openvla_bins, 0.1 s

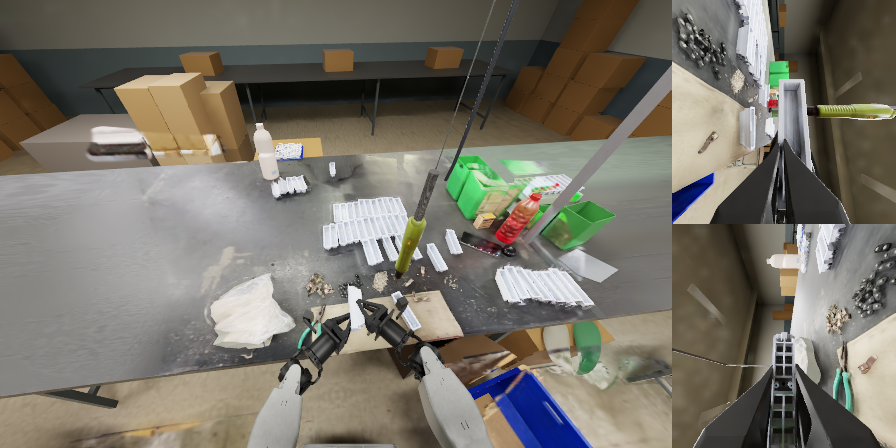R 73 242 677, -71 -50 49, 0 71 71, 24. L 44 273 662, 69 -51 51, 0 -71 -70, 4. Base. Camera 804, 0 -71 -70

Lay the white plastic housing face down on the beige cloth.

128 128 128 128 128 128 0 128 129 129 128 128 127 0 128 128 128
